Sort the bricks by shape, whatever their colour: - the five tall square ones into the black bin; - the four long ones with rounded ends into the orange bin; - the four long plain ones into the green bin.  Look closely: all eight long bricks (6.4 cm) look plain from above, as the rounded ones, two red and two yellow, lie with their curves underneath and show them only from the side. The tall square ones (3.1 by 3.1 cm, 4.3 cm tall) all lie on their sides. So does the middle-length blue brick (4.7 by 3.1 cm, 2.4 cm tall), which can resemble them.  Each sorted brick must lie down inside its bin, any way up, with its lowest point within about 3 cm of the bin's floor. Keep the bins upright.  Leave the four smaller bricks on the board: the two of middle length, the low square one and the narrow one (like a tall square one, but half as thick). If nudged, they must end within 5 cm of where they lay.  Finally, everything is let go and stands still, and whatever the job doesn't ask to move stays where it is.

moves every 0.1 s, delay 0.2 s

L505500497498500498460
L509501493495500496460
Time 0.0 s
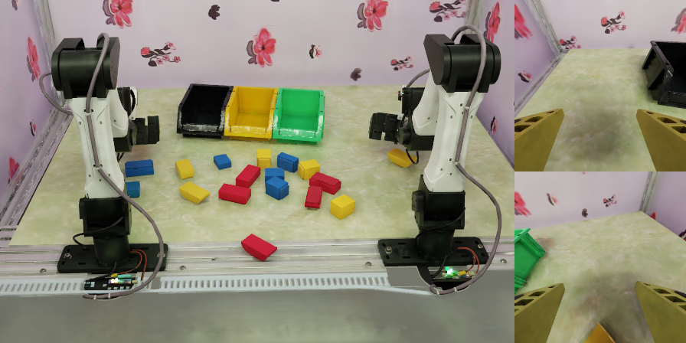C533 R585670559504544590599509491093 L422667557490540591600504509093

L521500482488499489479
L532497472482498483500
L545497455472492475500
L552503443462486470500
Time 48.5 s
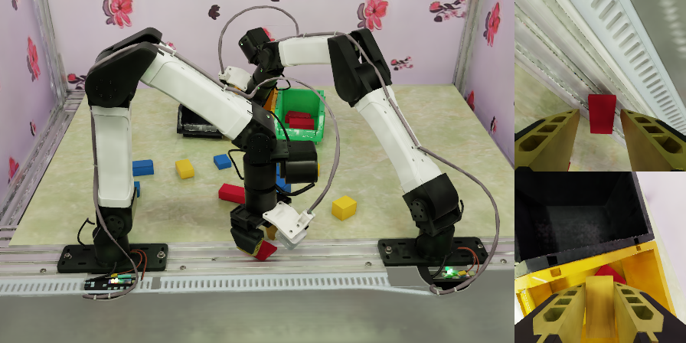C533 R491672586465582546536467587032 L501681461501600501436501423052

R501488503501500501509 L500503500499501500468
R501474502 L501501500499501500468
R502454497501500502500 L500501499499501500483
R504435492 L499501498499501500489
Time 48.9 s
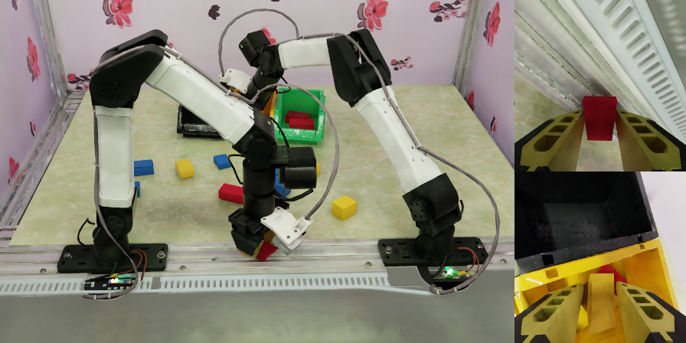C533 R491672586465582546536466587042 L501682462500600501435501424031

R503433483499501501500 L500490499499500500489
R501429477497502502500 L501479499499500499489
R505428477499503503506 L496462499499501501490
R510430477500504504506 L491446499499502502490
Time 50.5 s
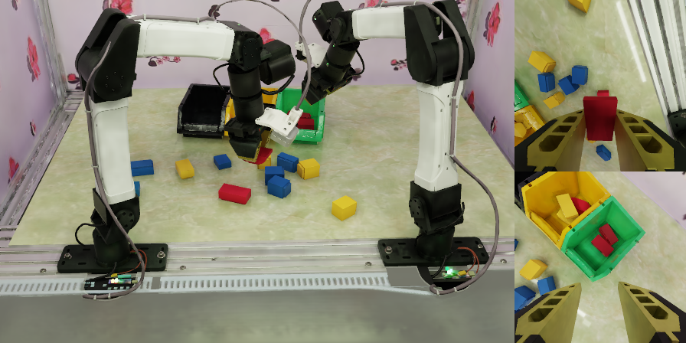C533 R542651560482588544581488558047 L499653508514599505458511410031

R569493455491531505500 L505487584510501491490
R569494453491531505500 L503488583510502492490
R566496454493530505500 L500491579508502494490
R563497456494529506500 L498493577505502496490
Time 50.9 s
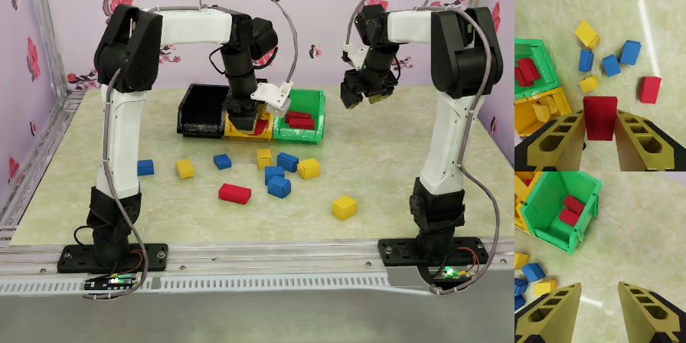C533 R568650549493591542597496524047 L497653539520597514464520409031

R555503462494525505500 L498496572505501497490
R548508467494522504500 L499500566504501497490
R535511475496516503500 L499504549503500498490
R527511481498512502500 L501506539503499498490
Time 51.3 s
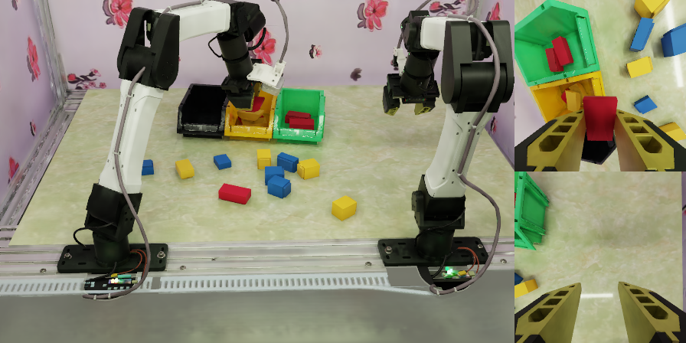C533 R587652542502592539600499497047 L495654564523595521467528410031

R515505487500507501500 L501507520
R508499492502504501500 L502506510
R502494495503501501500 L503501504
R500492495503500501500 L503498503
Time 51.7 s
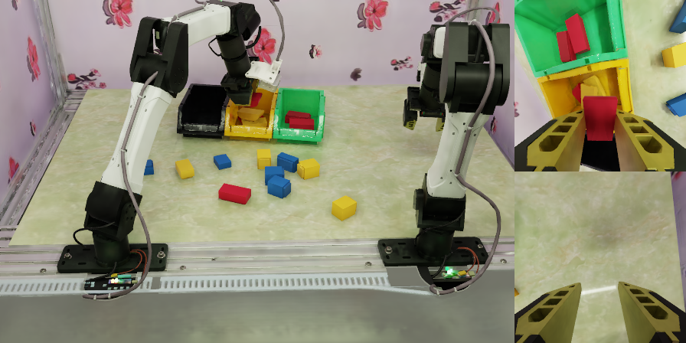C533 R594658537505594534599499486047 L494658573522595523468529410031

R499491496503499501500 L504498503
R498491496503499501500 L503498503
R498491495 L503498503
R498491495 L504498503
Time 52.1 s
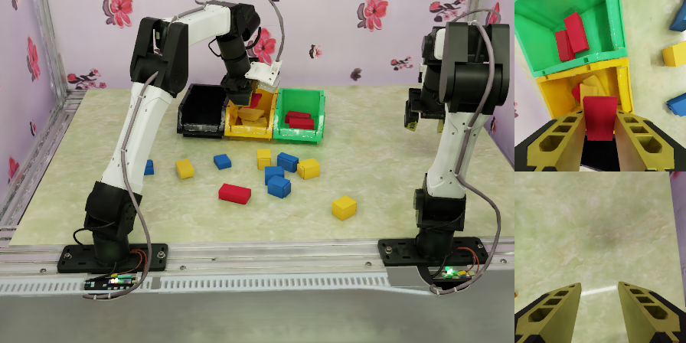C533 R595659537506594534599499485047 L494658573522595523468529410031

R498492495 L503498503
R498496496 L503498503
R498500496 L503496503
R498502496 L502495503
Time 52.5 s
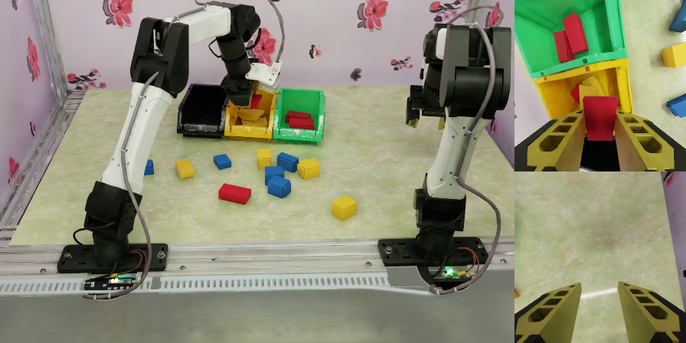C533 R595656537506592538599500484047 L495659573523595522468529410031

R498502496 L501496502
R499502496 L501498501
R499502497
R499501498
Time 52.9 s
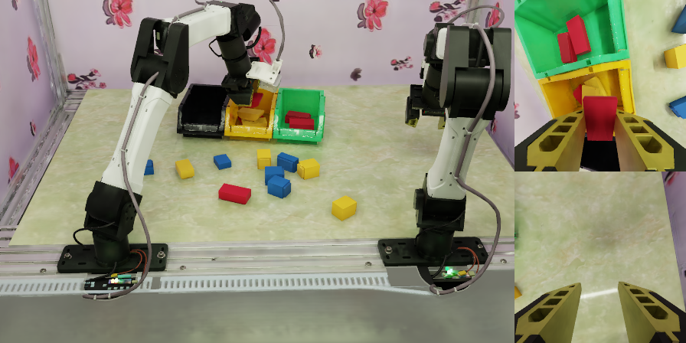C533 R595656537505593537599501485047 L495658574524594523468530410031

hold
hold
hold
hold
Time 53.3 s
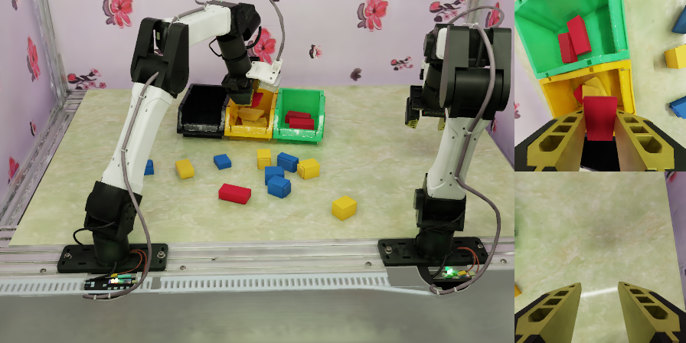C533 R595656536505593537599501485047 L495658574524594523468530410031

L500490502501492496490
L501481504502484492490
L502487506502474488490
L502494507501468486490
L500510504499474490490
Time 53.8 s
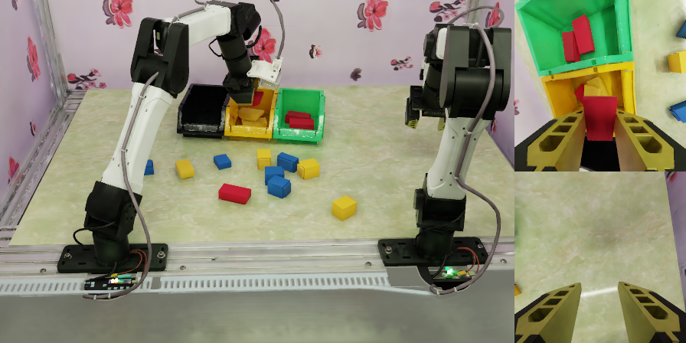C533 R595656536505593537599501485047 L496658575525593526479531408031

L500519504500483494490
L499523500498491497490
L498526496496495499490
L498516497497496500490
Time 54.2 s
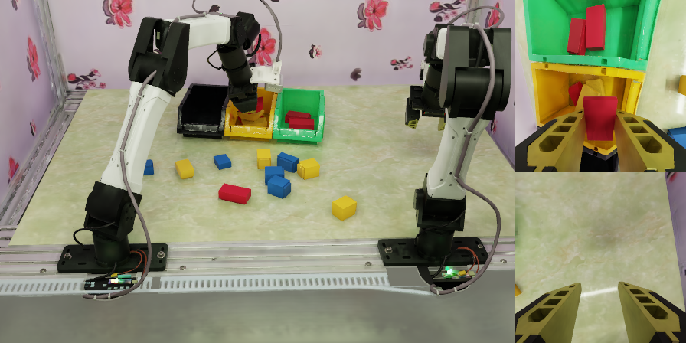C533 R595656536505593537599501485047 L496666575526593527499528404031

L498514496497497500490
L497513496497498501490
L497513495497498501490
L497513495497498501490
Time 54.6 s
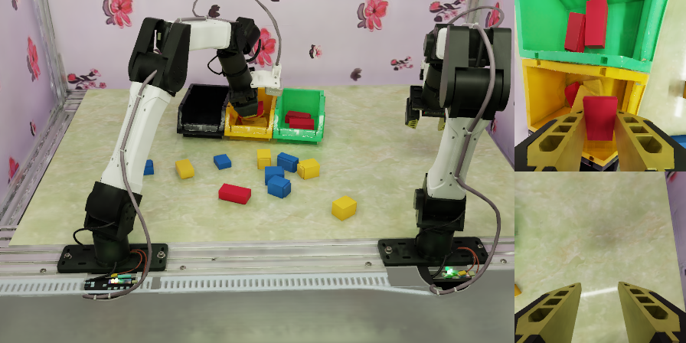C533 R595656536505593537599501485047 L496667576526592528501529404031

L497513495497498501490
L497511495497499501490
L498506497
L499503499500500500514
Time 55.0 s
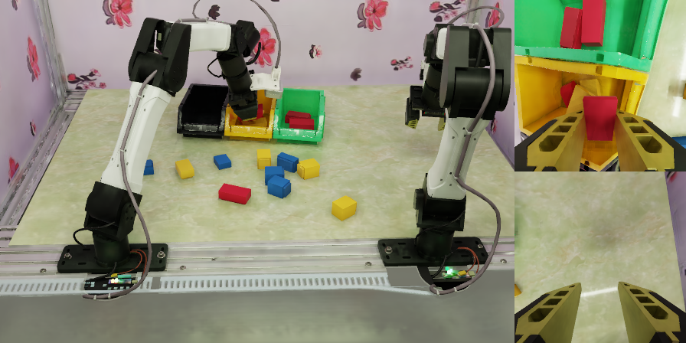C533 R595656536505593537599501485047 L496669575526593526502526404031

L500502500500500500511
L499490499500500500508
L499477499
L497466495499500501500
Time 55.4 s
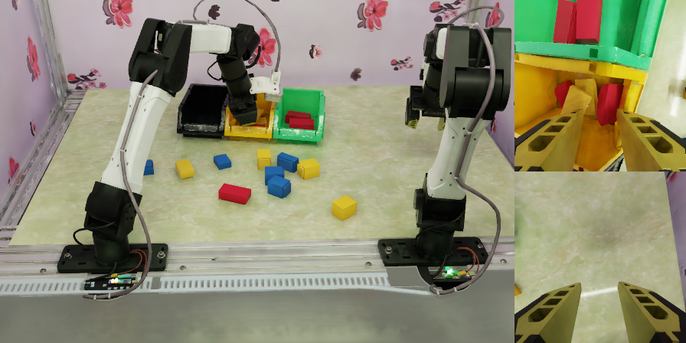C533 R595656536505593537599501485047 L496670574525593525502526403042

L496457493497500502500
L498455490497498502500
L500458488497496502500
L508463475499493500510
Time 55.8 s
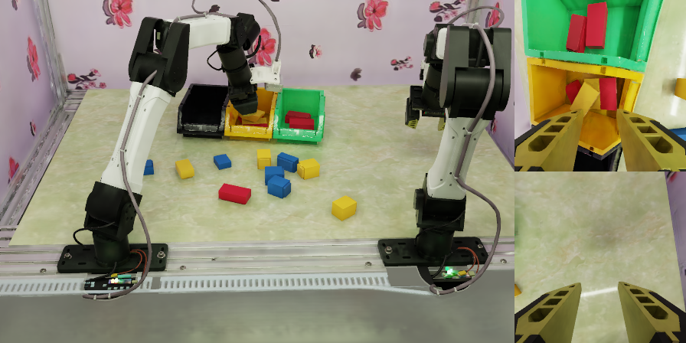C533 R595656536505593537599501485047 L496659576526593527503528404042

L516462466502490497510
L527469446501486496506
L537464436502482493500
L541466433501478491500
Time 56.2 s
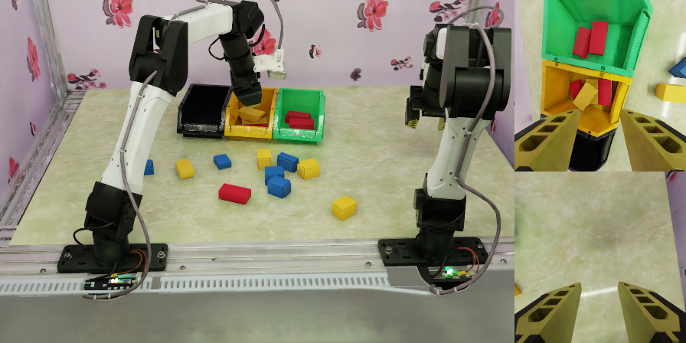C533 R595656536505593537599501485047 L500656566524594524511522403052

L541472433500474490500
L538480434498471491500
L537483434497469491500
L538481435498470490500
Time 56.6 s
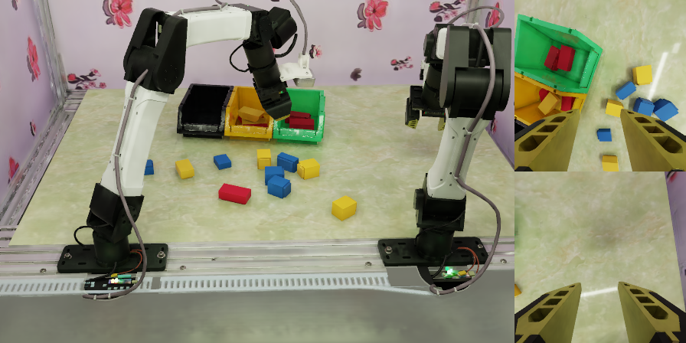C533 R595656536505593537599501485047 L515653541526594522528514405052

L539479435498471489500
L541490436498475490500
L544502437498478491500
L540511441498484492500
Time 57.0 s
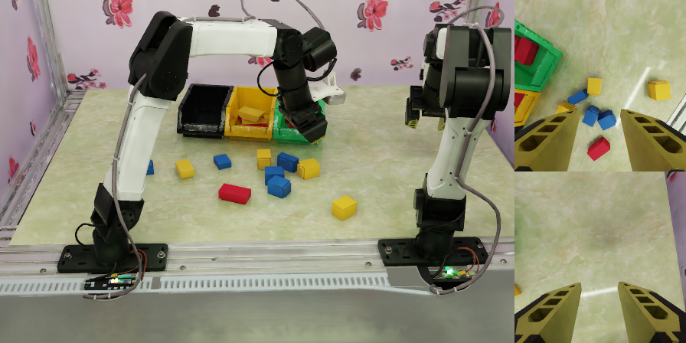C533 R595656536505593537599501485047 L531654516527594520548505413052

L538518447499488492500
L526527466500491496500
L516530480501493499500
L506522495503495500500
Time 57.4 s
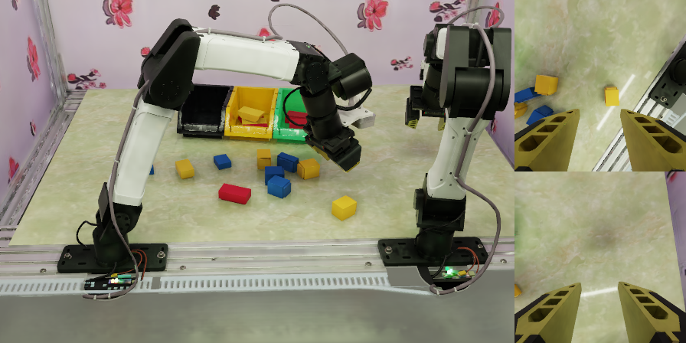C533 R595656536505593537599501485047 L543661493530594516556496417052

L501514503504496501500
L500504506505497501500
L501500507505498500500
L500498507505499500500
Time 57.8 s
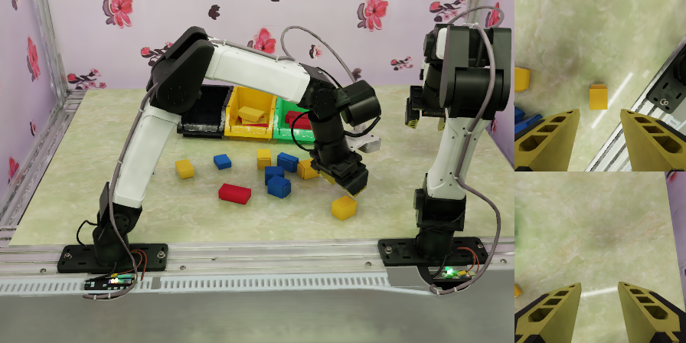C533 R595656536505593537599501485047 L544667492529595515558495419052

L500497507505499500500
L499498506505499501500
L498498505505499501500
L498498505504499501500
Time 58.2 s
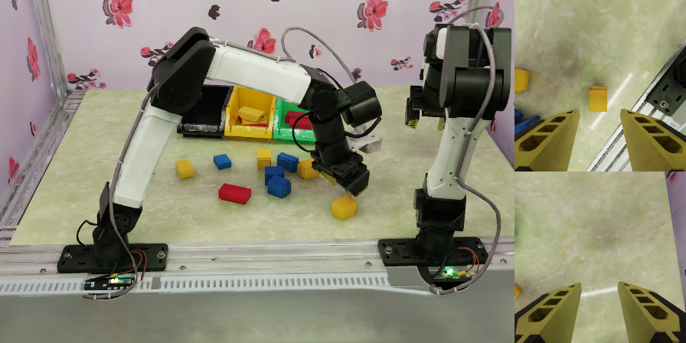C533 R595656536505593537599501485047 L544667492529594516559496419052

L499498504
L499498502
hold
hold
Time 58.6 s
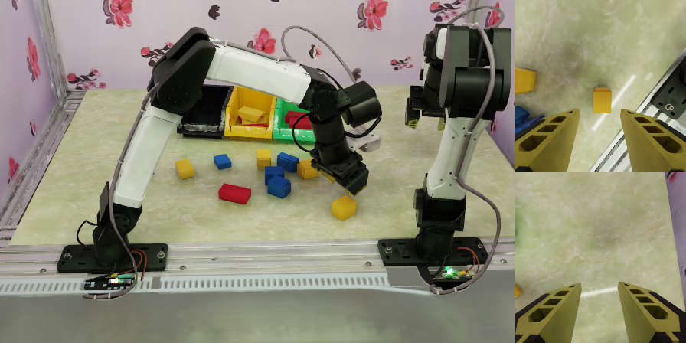C533 R595656536505593537599501485047 L544667494528594520560499420052

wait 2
L502502499
L504504499
L508515500500501498500
L513526499
L511534499
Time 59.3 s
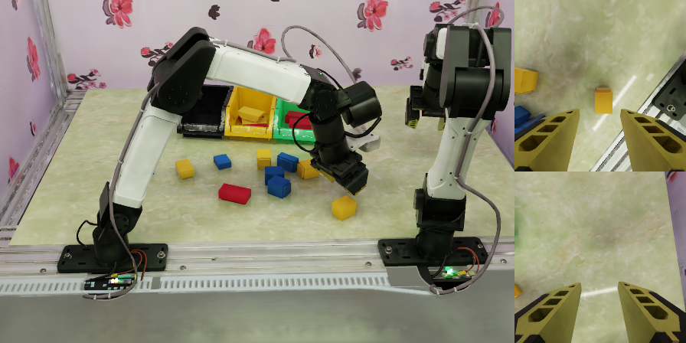C533 R595656536505593537599501485047 L545668494529594520560499420052

L508537498
L504527497500501500500
L504516497
L505507497
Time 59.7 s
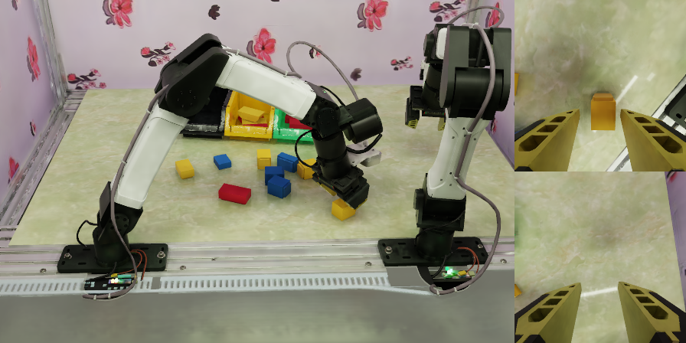C533 R595656536505593537599501485047 L545678494527594520560500420052

L504504497
L502503498
L502503498
L501504497
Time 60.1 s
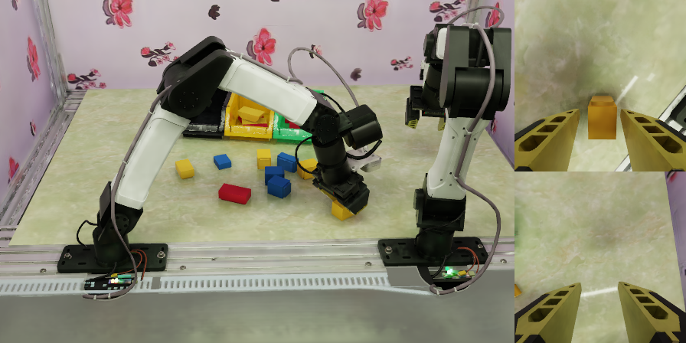C533 R595656536505593537599501485047 L546679494528594520560499420052

L501504497
L501504498
L501502498
L500502499500500501467
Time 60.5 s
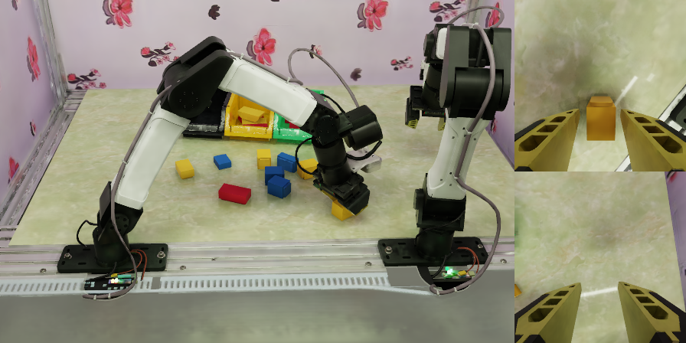C533 R595656536505593537599501485047 L546679493529594520559499420052

L500502500500500501467
L500501500500500501483
L500501500500500501491
L501484500500500499491
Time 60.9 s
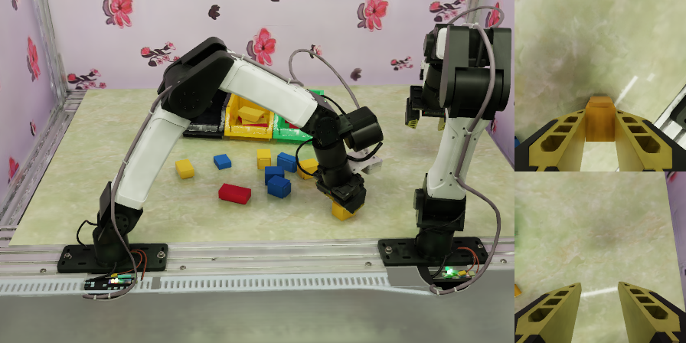C533 R595656536505593537599501485047 L546680493529594520559499419029

L502468501500500498491
L497451501500498499490
L493437502500497499490
L482427512500490497490
L472421521500482496490
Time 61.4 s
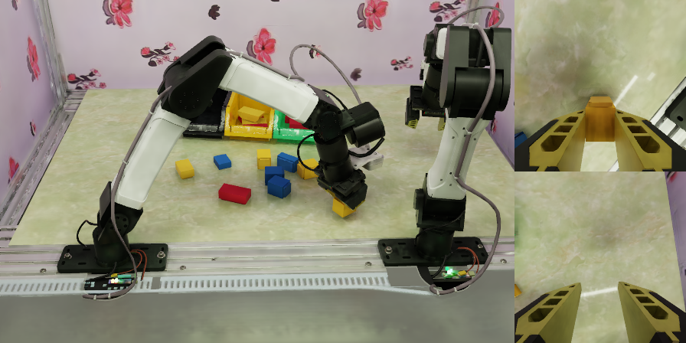C533 R595656536505593537599501485047 L547675494527594520560500420029

L462429532500474494490
L455442542500468493490
L450454554501461489490
L450461561502455485490
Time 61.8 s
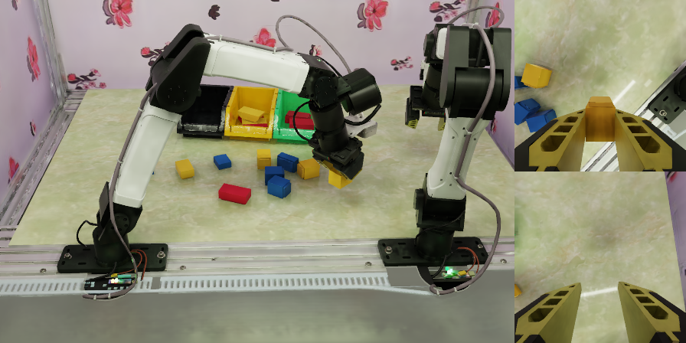C533 R595656536505593537599501485047 L540658501527593525574497432030

L445470565503450483490
L444473569504446480490
L442476570505443479490
L441475571507442477490
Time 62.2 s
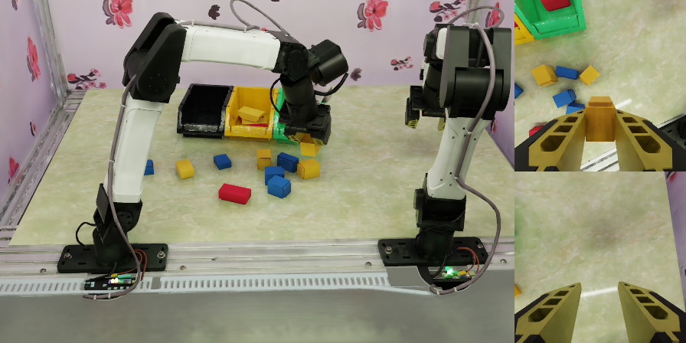C533 R595656536505593537599501485047 L521653523519590538597488480030

L441482570508442479490
L440490568508442480490
L442482571511444479490
L443477573513445478490
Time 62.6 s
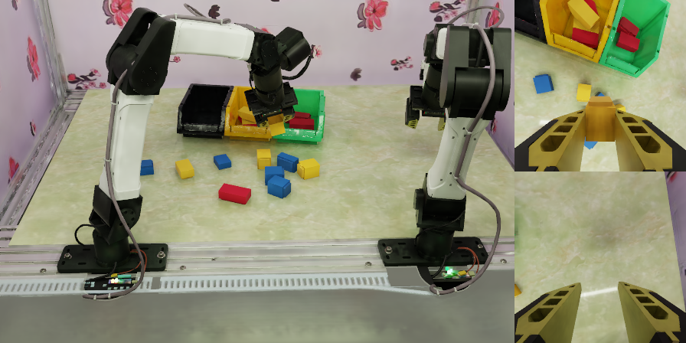C533 R595656536505593537599501485047 L505653543508587549592474530030

L442480573514448479490
L443480573515450481490
L441482571515454483490
L441483570514457485490
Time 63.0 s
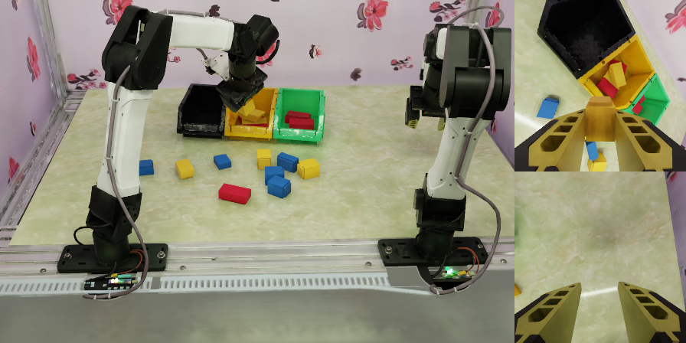C533 R595656536505593537599501485047 L485652564493582557558457569030

L444487565513464488490
L447490560512469490490
L461496546510478493490
L474499537509486495490
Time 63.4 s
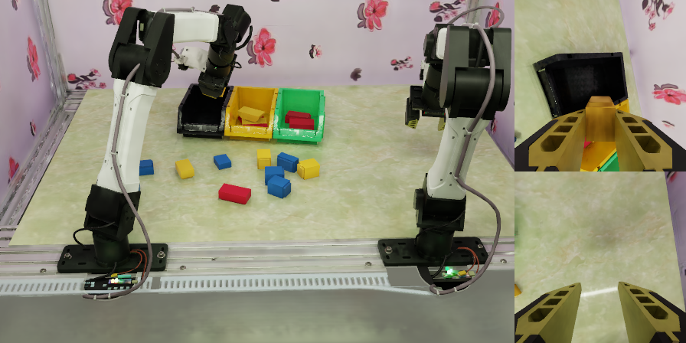C533 R595656536505593537599501485047 L468652585479578559522445581030

L485504519505492498490
L490506508502495500490
L494500504502497500490
L495496503503498500490
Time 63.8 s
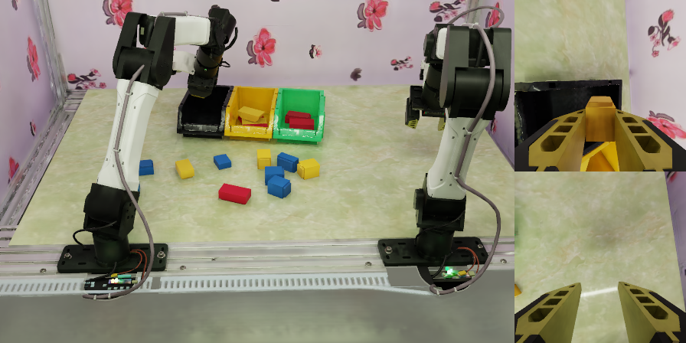C533 R595656536505593537599501485047 L462658592475578558512443582030

L495495503503498500490
L494495502
L494495501
L494496501
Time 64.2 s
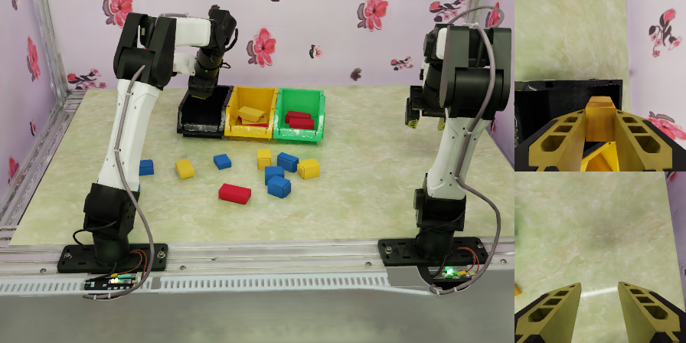C533 R595656536505593537599501485047 L462658593475577558511442581030

L496496500
L496495500
L497494500
L498494501
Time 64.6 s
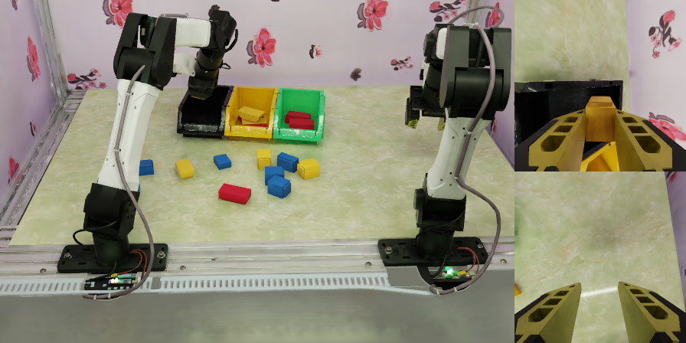C533 R595656536505593537599501485047 L461658593474577558511442581030

L498494501
L498494500
L498494500
L499495500
L500495500
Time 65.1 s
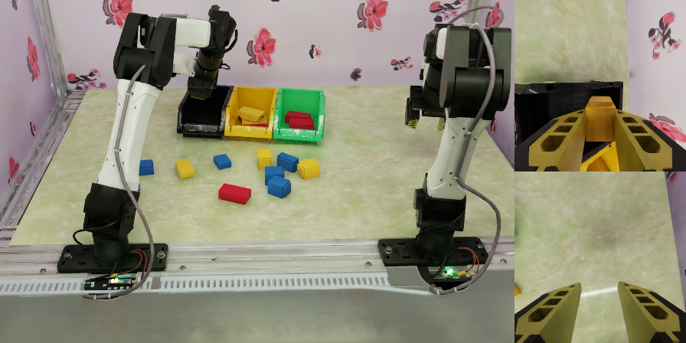C533 R595656536505593537599501485047 L461658593473577558510442581030

L500495500
L500495500
L500495500
L500496500
L500497500
hold
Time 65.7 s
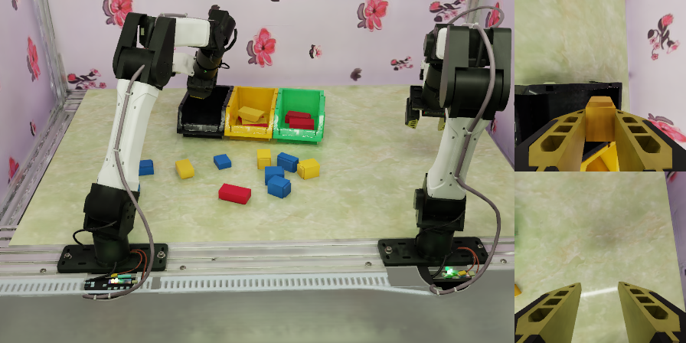C533 R595656536505593537599501485047 L461657593473576559510441580030

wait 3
L501504501
L502507503
L503516509
L504526515500501500490
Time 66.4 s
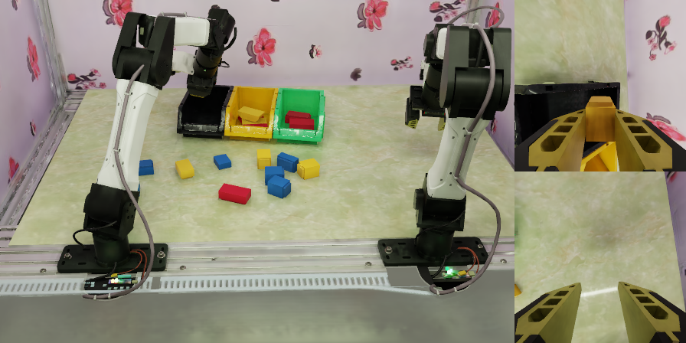C533 R595656536505593537599501485047 L461657593474576560510441580030

L504540518
L504556519
L503562514496501501490
L502561509494501502490
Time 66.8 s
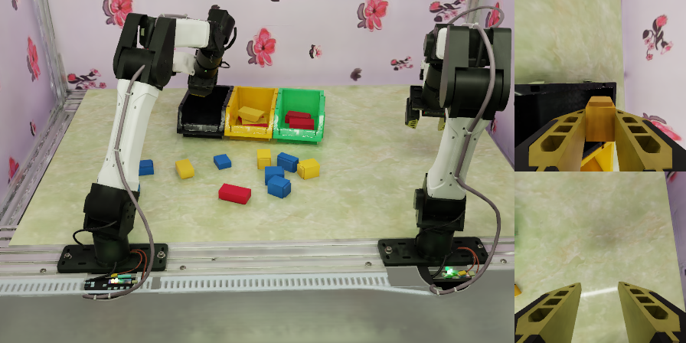C533 R595656536505593537599501485047 L461660597474574562509438578030

L502548505494501502490
L502538503495501501490
L502529502496501501490
L502525501496501501490
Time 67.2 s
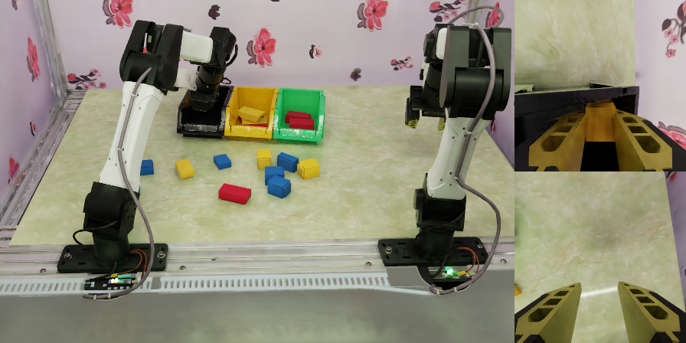C533 R595656536505593537599501485047 L461671599473575560509440580030

L501525500496501501490
L501526499495501501490
L501526499495501501490
L501526499495501502490
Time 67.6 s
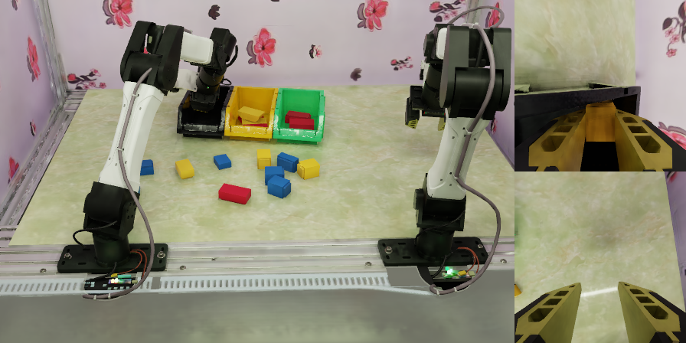C533 R595656536505593537599501485047 L461670599473575561509439579030

L501523499495501501514
L501515499497501501512
L502482501501501499509
L503456503505501498500
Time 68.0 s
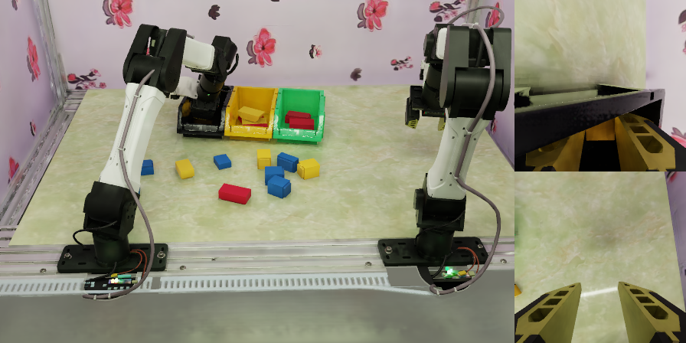C533 R595656536505593537599501485047 L461677598472577557510443582041

L502442498504501498500
L500430493503501499500
L501421484502502499500
L501418478501503500500
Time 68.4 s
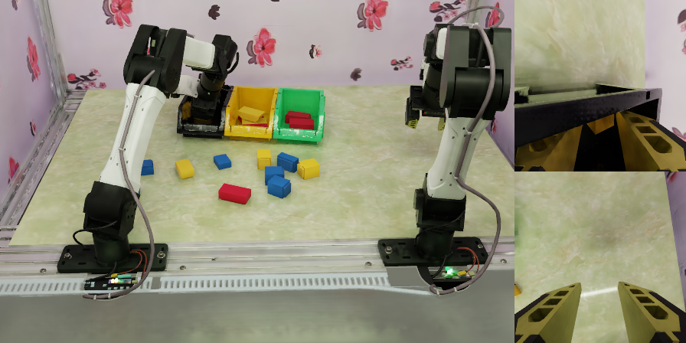C533 R595656536505593537599501485047 L461672599472577557509443581041

L510435466494515504500
L517454457488526508500
L528470444483540513511
L537481434480551517511
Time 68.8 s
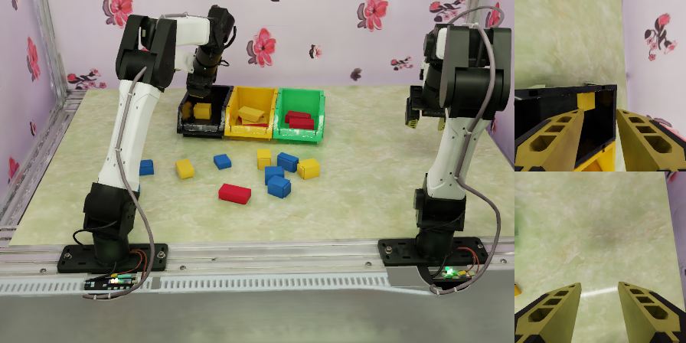C533 R595656536505593537599501485047 L461654594475577559516443581041

L540488431479558518506
L539489435481562518500
L534490439483563517500
L532492441485564517500
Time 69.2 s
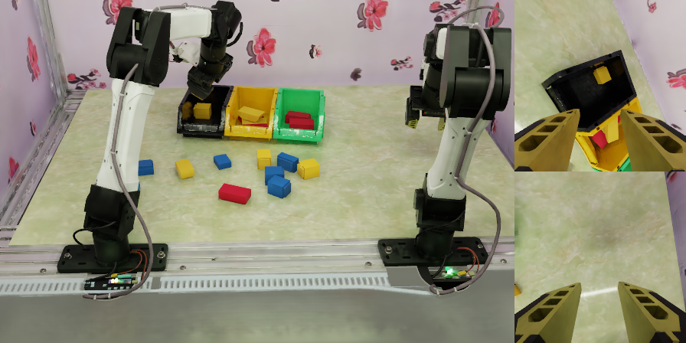C533 R595656536505593537599501485047 L471652577489585552562465570052

L531492442487565516500
L531491443488565514500
L529491443490566512500
L527490444491566511500
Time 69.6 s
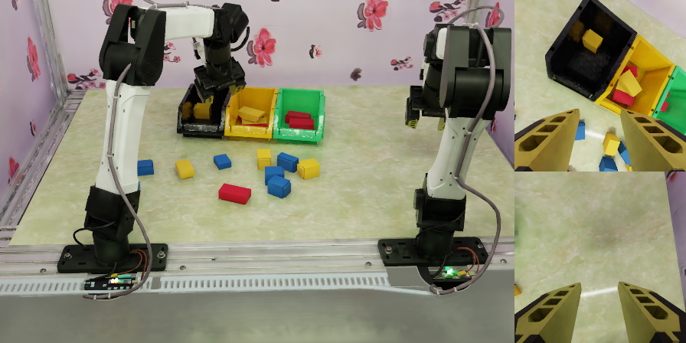C533 R595656536505593537599501485047 L481652562504591541598487518052

L526490443493567509500
L527489444494567508500
L526490443495568505500
L526489442496568504500
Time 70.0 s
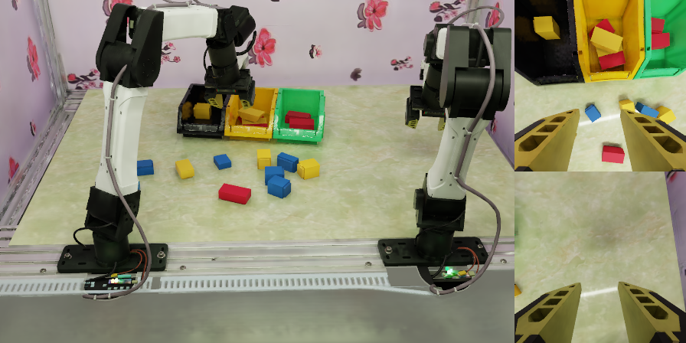C533 R595656536505593537599501485047 L488652550515595528591498459052

L525490442497568502500
L525489442498568500500
L526493441498567498500
L526497441497567497500
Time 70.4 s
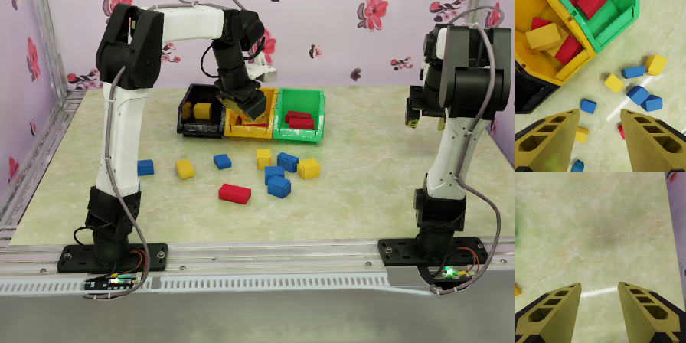C533 R595656536505593537599501485047 L495653540522596516556501417052

L527503440497566495500
L529508441497566494500
L532516444499563493500
L534522448500559492500
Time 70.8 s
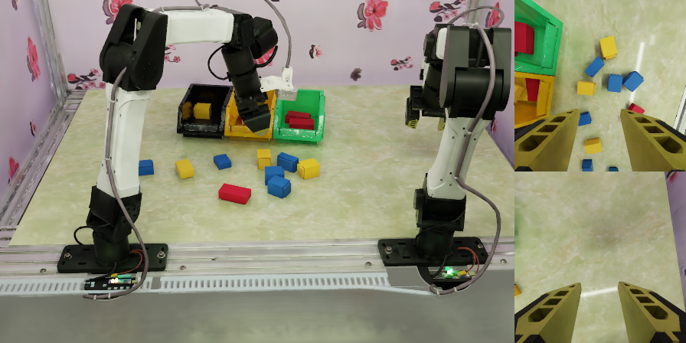C533 R595656536505593537599501485047 L504654527529596501497502400052

L526529458498544494500
L518530470497530495500
L508523479495517496500
L504517482494510498500
